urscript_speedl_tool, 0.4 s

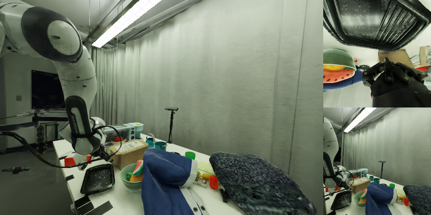R -307 372 695, 37 75 55, -75 -11 65, 0. Camera 456, 0 4 100, 100 -3 0

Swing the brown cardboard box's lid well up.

speedl(in_tool([0.001, 0.000, 0.001, 0.00, 0.00, 0.00]), a=5)
rq_move(255)
